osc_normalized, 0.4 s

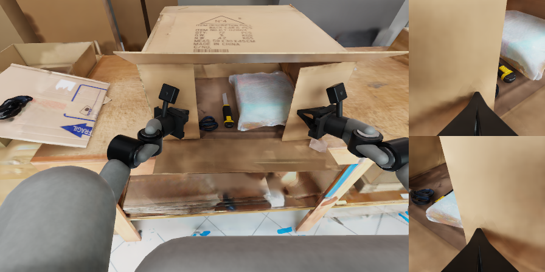R 549 -234 141, 81 54 -25, 55 -83 -1, 0. L 559 119 136, 81 -52 -27, -54 -84 0, 0. Base. Camera 64 59 537, 70 1 -71, 0 -100 -1

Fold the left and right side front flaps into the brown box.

[0.114, 0.005, 0.028, 0.000, -0.003, -0.037, 1.00, 0.023, -0.020, 0.017, -0.001, -0.010, -0.001, 1.00, 0.000, 0.000, 0.000]
